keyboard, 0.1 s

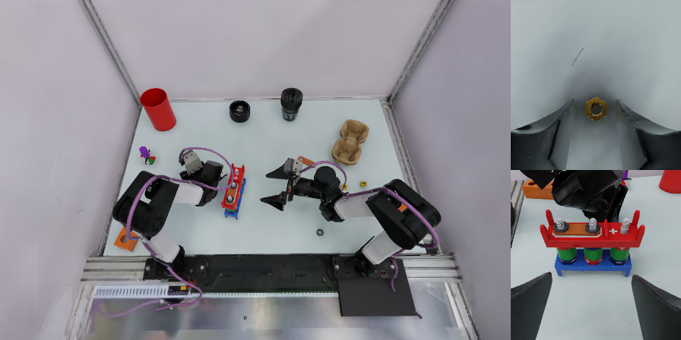R 24 819 414, -98 4 20, 20 0 98, 87. L -245 946 511, -49 53 69, 81 0 58, 43. Camera 969, -1 86 51, 100 2 0

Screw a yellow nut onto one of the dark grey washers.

-
